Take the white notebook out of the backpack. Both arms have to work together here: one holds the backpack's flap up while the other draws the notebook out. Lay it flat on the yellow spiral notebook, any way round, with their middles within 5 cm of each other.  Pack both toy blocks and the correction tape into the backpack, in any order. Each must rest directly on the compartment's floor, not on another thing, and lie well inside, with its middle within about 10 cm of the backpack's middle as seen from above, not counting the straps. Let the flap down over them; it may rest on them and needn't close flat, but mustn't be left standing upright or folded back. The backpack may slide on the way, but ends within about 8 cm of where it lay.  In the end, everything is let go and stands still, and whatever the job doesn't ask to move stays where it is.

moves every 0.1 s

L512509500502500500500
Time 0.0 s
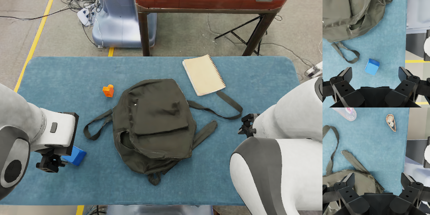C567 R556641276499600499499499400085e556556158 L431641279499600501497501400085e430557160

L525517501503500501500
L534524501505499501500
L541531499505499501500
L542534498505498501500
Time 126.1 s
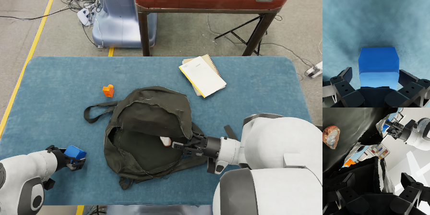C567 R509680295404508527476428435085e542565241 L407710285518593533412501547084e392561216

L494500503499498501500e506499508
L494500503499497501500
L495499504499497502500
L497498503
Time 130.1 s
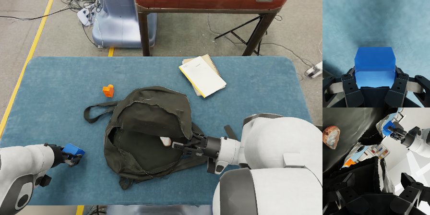C567 R509680295404508527476428435085e541565241 L409699286514595527409502542060e392558197

L530446519492475504490e515494457
L538456518490473504490e520491481
L544467517489474504490
L547480510491479503490
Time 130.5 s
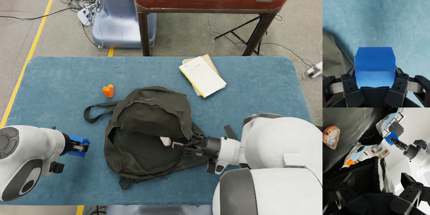C567 R509680295404508527476428435085e541565241 L419686291505598520402501520060e396556190

L547488505493482502490
L532494501495488501490
L532498498497491501490
L534499495499493501490
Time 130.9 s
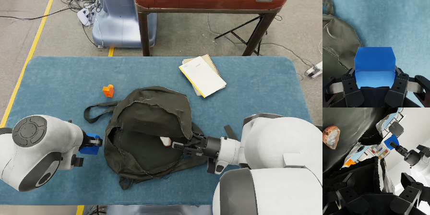C567 R509680295404508527476428435085e541565241 L431684292501599516400500508060e400554194

L533499495499495500490
L540501491500496500490
L544503488501497499490
L544504487
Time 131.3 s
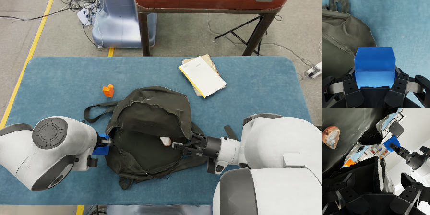C567 R509680295404508527476428435085e541565241 L441683291500599517400499506060e404553196

L547504486502498498490
L549504487502499498490
L546504488503499498490
L547505488503499498490
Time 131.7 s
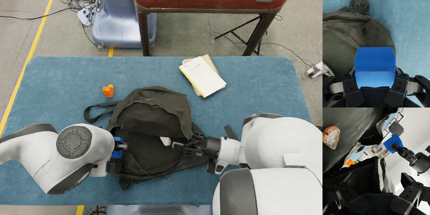C567 R509680295404508527476428435085e541565241 L454683288500598519400498506060e408552198

L548505488503498498490
L545506488502498498490
L546506488502499498490
L548507489503499498490
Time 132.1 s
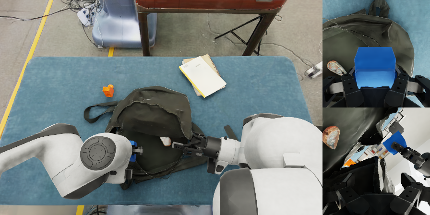C567 R509680295404508527476428435085e541565241 L467684285500598522400499506060e413550201

L543506492503499498490
L539511498504498498490
L535516505505498499490
L528525515507499499490
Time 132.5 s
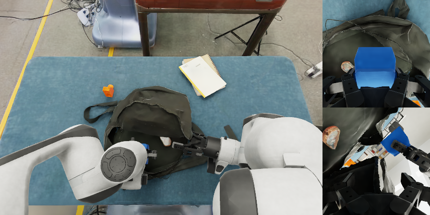C567 R509680295404508527476428435085e541565241 L478685283501597526400500505060e422549205

L522532521508499499490
L517538525508499499490
L513540526507499500490
L511532521504499500490
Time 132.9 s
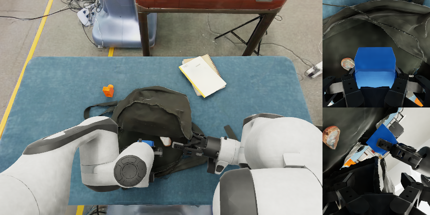C567 R509680295404508527476428435085e541565241 L482694289501594535400499505060e437551214

L511530518
L511526515
L510524512
L508519509
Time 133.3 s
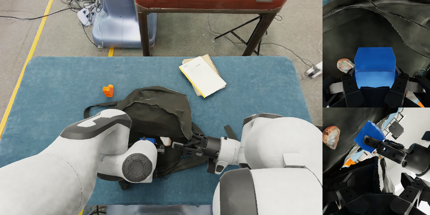C567 R509680295404508527476428435085e541565241 L483700293499593536400497505060e447554220

L506517507
L505515505
L505514504500500497490
L505513504
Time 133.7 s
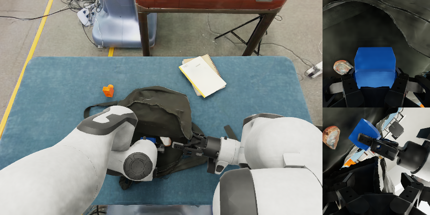C567 R509680295404508527476428435085e541565241 L483703294500593537400498505060e452556224

L506513503
L507514502
L507514500
L506511500498499498490
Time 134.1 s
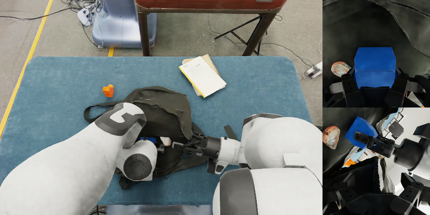C567 R509680295404508527476428435085e541565241 L483706295500593538400498505060e456558226

L506508499498499498490
L506506498498499498490
L506504498498500497490
L506503497498500497490
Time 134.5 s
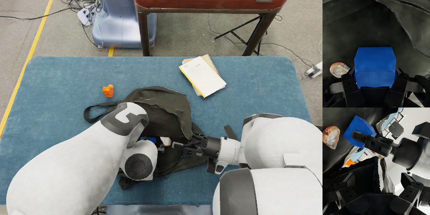C567 R509680295404508527476428435085e541565241 L483707295500593538400498505060e458559227

L506503498498500497490
L504503498
L502503499
L501502499
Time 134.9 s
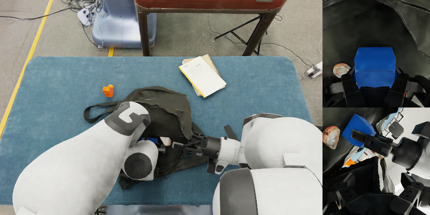C567 R509680295404508527476428435085e541565241 L485708295502593536400500505060e459560227

hold
hold
hold
hold
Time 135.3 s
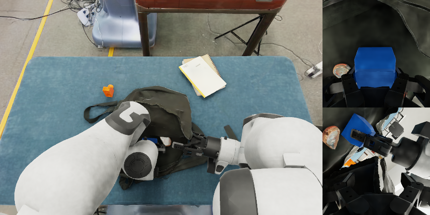C567 R509680295404508527476428435085e541565241 L485708295502593536400500505060e459560228

hold
hold
L500500500500500500518
L500499500500500500518
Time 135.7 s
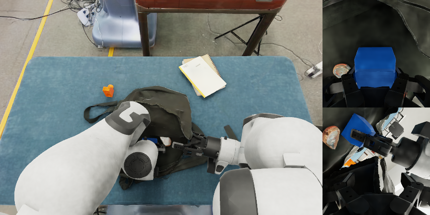C567 R509680295404508527476428435085e541565241 L485708295502593536400500505063e459560228

L500499500500500501518
L500499500500500501511
hold
L498500498
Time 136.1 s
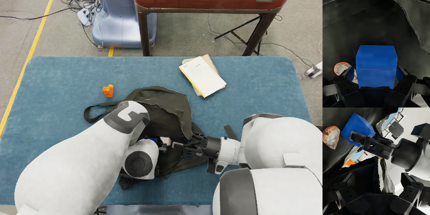C567 R509680295404508527476428435085e541565241 L485708296502593536400500505077e459560228

L497501497
L497501497
L497500498
L497499500
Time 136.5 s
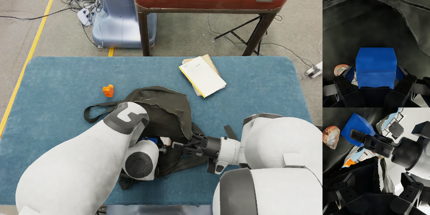C567 R509680295404508527476428435085e541565241 L485708294502593536400500505077e459560227

L498499501
L499499501
hold
hold
L500489498
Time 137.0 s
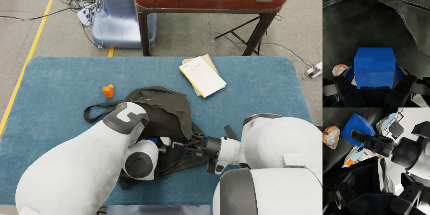C567 R509680295404508527476428435085e541565241 L485708295501593536400499505077e459560227

L499480495
L498470491
L496463487499500499500
L492457479496500498500
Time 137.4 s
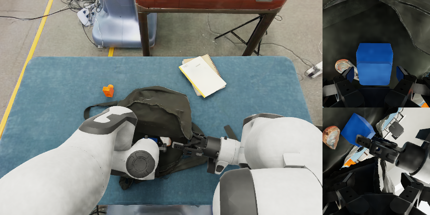C567 R509680295404508527476428435085e541565241 L484702294499593536400498503077e452556222

L490453472493501498500
L485452468491501498500
L482451466491502498500
L472459475492502498500
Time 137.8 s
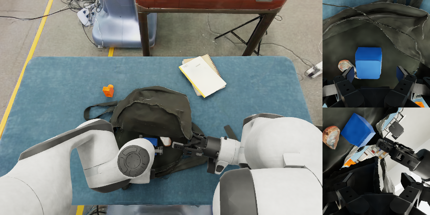C567 R509680295404508527476428435085e541565241 L480692287498596527400497503077e434550211

L465467485494502497500
L467477494496501497500
L462485502497500497500
L459489507498500497500
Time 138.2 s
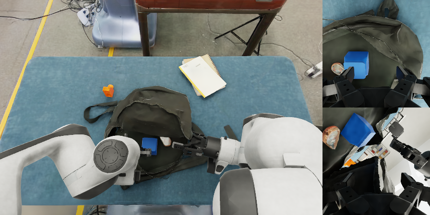C567 R509680295404508527476428435085e541565241 L469686284499598521400498504077e418550203

L456492511498500498500
L454492513
L453492514499500498500
L454492514499500498500
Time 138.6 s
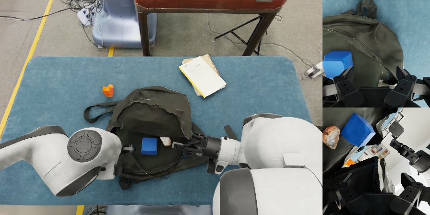C567 R509680295404508527476428435085e541565241 L455686287499598517400499504077e411551200

L453491514
L453491515499500499500
L453491516
L452490520500500499500
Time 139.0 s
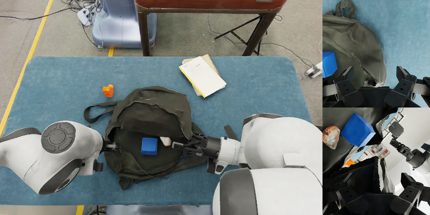C567 R509680295404508527476428435085e541565241 L442686288500599514400500505077e406552197

L452490524500499500500
L454490526
L458491534
L462492542
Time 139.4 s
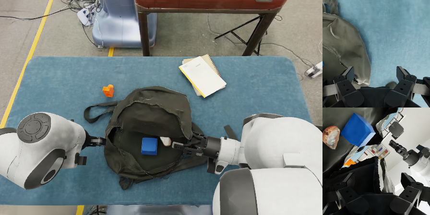C567 R509680295404508527476428435085e542565241 L430685292503599512400502504077e403553197

L467493543503500501500
L474495551505500503500
L479496557506500504500
L482497563507500504500
